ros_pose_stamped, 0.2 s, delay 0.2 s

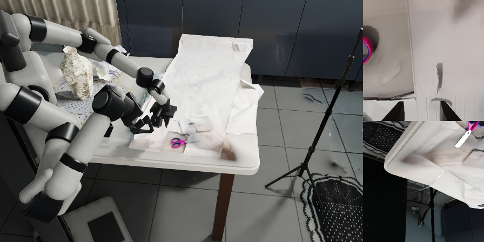R 280 -258 319, 56 -1 -83, 2 100 1, 89. L 442 -62 67, -2 -1 -100, -66 75 1, 23. Camera 23 -939 985, 37 64 -68, 87 -50 0
right_pose: {position: {x: 0.2796, y: -0.2582, z: 0.3195}, orientation: {x: 0.012, y: 0.956, z: -0.001, w: 0.293}}
right_gripper: {position: 0.0894}
left_pose: {position: {x: 0.4422, y: -0.0618, z: 0.0673}, orientation: {x: 0.352, y: -0.936, z: 0.000, w: 0.013}}
left_gripper: {position: 0.0231}

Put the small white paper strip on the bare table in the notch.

right_gripper: {position: 0.0892}
left_pose: {position: {x: 0.4438, y: -0.0540, z: 0.0505}, orientation: {x: 0.349, y: -0.937, z: -0.002, w: 0.009}}
left_gripper: {position: 0.0240}
